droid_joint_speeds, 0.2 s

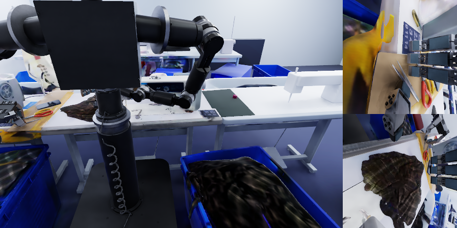R joints 114 -86 -135 -68 9 -10 7, 263 170 127, 1 24 -97, -92 -37 -10, 114, tips -112 -43 143, -160 -172 130, -135 -194 129, -108 -211 121. L joints -42 -31 -46 79 94 -107 22, 251 620 9, 23 -3 -97, 73 66 16, 25, tips -111 72 125, -99 101 127, -73 116 125, -52 136 119. Camera -812 -185 621, 87 -10 -49, -11 -99 0

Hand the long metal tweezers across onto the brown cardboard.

[0.00, 0.00, 0.00, 0.00, 0.00, 0.00, 0.00, 0.00, 0.000, 0.000, 0.000, 0.000, 0.000, 0.000, 0.000, 0.000, 0.000, 0.000, 0.000, 0.000, 0.02, 0.03, -0.01, 0.04, -0.01, -0.02, 0.02, 0.66, 0.004, -0.018, 0.016, -0.040, 0.051, 0.022, -0.044, 0.061, 0.026, -0.041, 0.061, 0.024]
